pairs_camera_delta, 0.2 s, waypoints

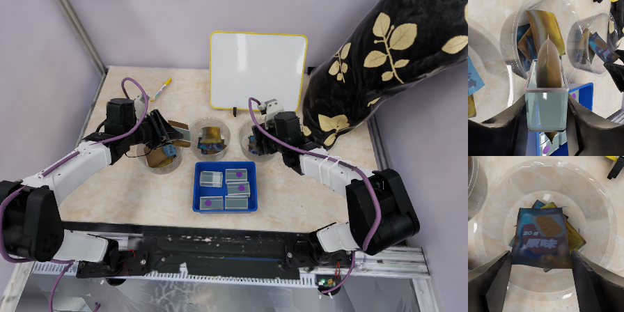R 104 -55 902, -33 -36 87, 91 -35 20, 63. L -186 -61 851, 56 -25 79, 72 -33 -61, 34. Camera 864, 0 -49 -87

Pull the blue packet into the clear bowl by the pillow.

R: position x=+0 y=+0 z=+12 rotation rx=+1.1 ry=+0.1 rz=+0.5 grip=-2 | L: position x=+0 y=+5 z=+4 rotation rx=+5.3 ry=+1.4 rz=+6.0 grip=-10
